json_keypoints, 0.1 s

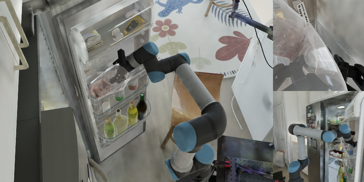R 584 148 1176, 40 63 -67, 84 -54 0, 63. Camera -283 703 2588, 42 -35 -84, -65 -76 0
{"arm": {"points": [536.7, 72.7, 1255.7, 549.5, 170.5, 1175.8, 619.3, 126.1, 1175.5]}}

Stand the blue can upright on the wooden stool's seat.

{"arm": {"points": [530.8, 46.1, 1268.6, 567.5, 130.4, 1188.7, 601.5, 104.8, 1188.5]}}
